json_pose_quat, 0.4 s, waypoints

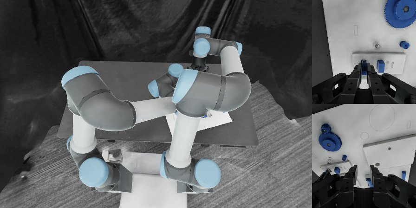R 553 -269 122, -44 0 -90, 2 -100 -1, 25. L 433 -135 51, -9 -5 -100, 28 -96 2, 9. Camera -92 -42 1046, 46 2 -89, 1 -100 -2
{"right": {"position": [0.553, -0.269, 0.122], "rotation": [0.001, -0.975, -0.011, 0.224], "gripper": 0.025}, "left": {"position": [0.433, -0.135, 0.051], "rotation": [0.016, 0.989, 0.143, -0.047], "gripper": 0.009}}

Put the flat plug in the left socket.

{"left": {"position": [0.433, -0.135, 0.053], "rotation": [0.017, 0.988, 0.143, -0.048], "gripper": 0.000}}
